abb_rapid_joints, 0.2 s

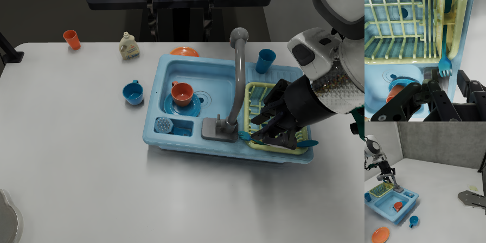R joints 23 51 -8 -83 -14 122 128, 662 139 157, -7 -34 -94, 98 -19 -1, 34. Camera 867 -19 590, -46 0 -89, 1 100 0
MoveAbsJ [23.4,50.7,-7.7,-82.8,-13.8,121.7,128.1], vmax, fine, tool0;
g_MoveTo 33.6;

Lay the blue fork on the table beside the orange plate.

MoveAbsJ [22.7,51.8,-8.2,-85.0,-14.5,125.9,126.5], vmax, fine, tool0;
g_MoveTo 41.7;
